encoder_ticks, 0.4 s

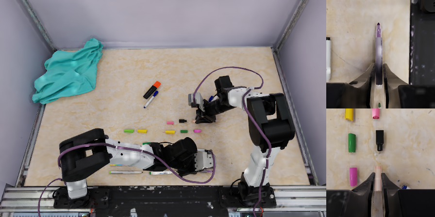R joints 10 107 59 -31 -48 -74, 318 -145 23, -1 76 -65, 100 -1 -2, 11. L joints -73 107 54 6 11 12, 100 -122 26, 0 -71 -70, -100 0 0, 10. Camera -156 -26 969, 49 2 -87, 0 -100 -3
2162,3264,2723,1694,1507,1201,11,1219,3261,2668,2118,2178,2189,10

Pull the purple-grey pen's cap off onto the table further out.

2163,3260,2721,1693,1507,1201,24,1216,3264,2671,2105,2174,2189,24
